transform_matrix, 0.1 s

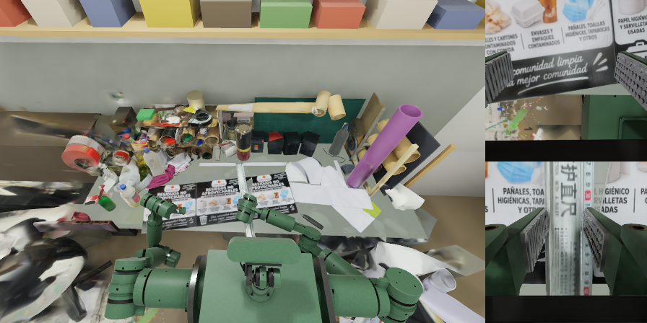R 474 50 35, 33 6 -94, 17 -99 0, 33. L 390 432 111, 28 -2 -96, 2 -100 2, 85. Camera -90 38 1190, 62 3 -79, 4 -100 -1
right matrix: 0.930 0.169 0.326 0.474 0.159 -0.986 0.058 0.050 0.331 -0.002 -0.943 0.035; gripper: 0.033
left matrix: 0.959 0.023 0.282 0.390 0.029 -0.999 -0.015 0.432 0.281 0.023 -0.959 0.111; gripper: 0.085

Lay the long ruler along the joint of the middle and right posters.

right matrix: 0.930 0.171 0.326 0.474 0.162 -0.985 0.056 0.050 0.331 0.001 -0.944 0.026; gripper: 0.020
